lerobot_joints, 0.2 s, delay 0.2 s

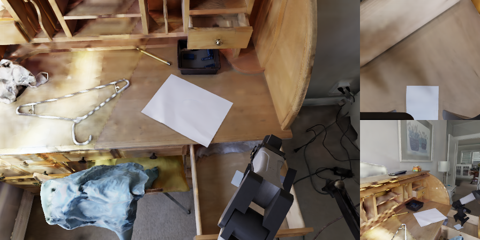R joints -37 145 102 -45 16 87, 365 -280 52, -14 -24 -96, -83 55 -1, 74. Camera 156 -11 912, 48 -3 -87, -6 -100 0
{"j1.pos": -36.9, "j2.pos": 145.0, "j3.pos": 101.8, "j4.pos": -45.2, "j5.pos": 16.0, "j6.pos": 86.5, "grip.pos": 100}

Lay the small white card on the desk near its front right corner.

{"j1.pos": -36.8, "j2.pos": 148.2, "j3.pos": 100.5, "j4.pos": -41.6, "j5.pos": 16.0, "j6.pos": 87.0, "grip.pos": 100}
